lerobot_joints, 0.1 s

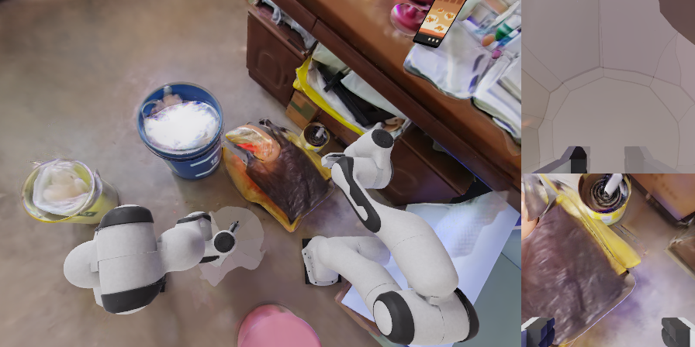R joints -1 -38 -1 -158 -1 121 44, 332 -411 286, 1 0 -100, -2 -100 0, 78. L joints -81 12 0 -163 0 176 85, 49 55 22, 0 0 -100, -85 53 0, 24. Camera 33 42 1200, 28 -13 -95, -3 -99 12
{"right_j1.pos": -1.0, "right_j2.pos": -38.1, "right_j3.pos": -1.0, "right_j4.pos": -158.5, "right_j5.pos": -0.5, "right_j6.pos": 120.9, "right_j7.pos": 44.3, "right_grip.pos": 100, "left_j1.pos": -81.5, "left_j2.pos": 12.4, "left_j3.pos": -0.3, "left_j4.pos": -163.3, "left_j5.pos": -0.3, "left_j6.pos": 176.0, "left_j7.pos": 85.4, "left_grip.pos": 31}

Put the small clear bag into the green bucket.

{"right_j1.pos": -1.0, "right_j2.pos": -38.1, "right_j3.pos": -1.0, "right_j4.pos": -158.5, "right_j5.pos": -0.5, "right_j6.pos": 120.9, "right_j7.pos": 44.3, "right_grip.pos": 100, "left_j1.pos": -81.5, "left_j2.pos": 4.1, "left_j3.pos": -0.3, "left_j4.pos": -164.8, "left_j5.pos": -0.3, "left_j6.pos": 169.2, "left_j7.pos": 85.4, "left_grip.pos": 24}
